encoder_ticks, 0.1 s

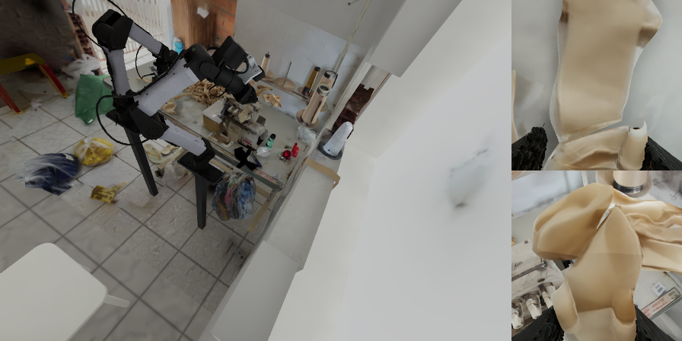R joints -32 47 81 -71 -2 -1, 173 -332 350, 70 -40 -60, -51 -86 -2, 39. L joints 2 96 56 -47 -8 -72, 280 261 22, 3 13 -99, 96 -28 -1, 56. Camera -456 -611 798, 60 16 -78, 50 -84 20
1679,2578,2973,1235,2028,2039,39,2067,3142,2680,1508,1961,1226,56

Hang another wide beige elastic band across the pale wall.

1561,2597,2978,1237,2030,2053,35,2049,3120,2655,1497,1938,1132,53
